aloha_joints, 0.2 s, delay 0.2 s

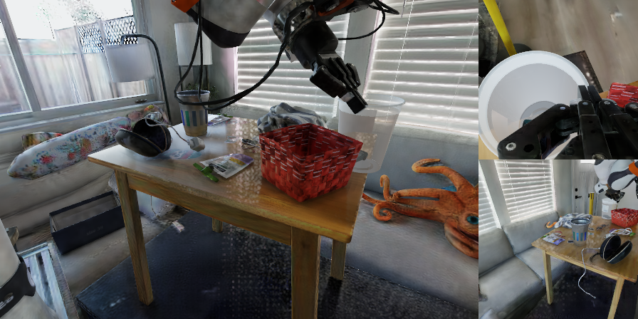R joints -4 4 -4 -114 -51 116 -73, 563 -241 137, 0 -71 -70, -100 0 -1, 5. Camera 102 -429 226, 62 68 -39, 73 -68 -2
[-0.069, 0.063, -0.074, -1.992, -0.886, 2.017, -1.266, 0.06]

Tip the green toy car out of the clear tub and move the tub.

[-0.065, 0.073, -0.078, -1.986, -0.885, 2.020, -1.264, 0.00]
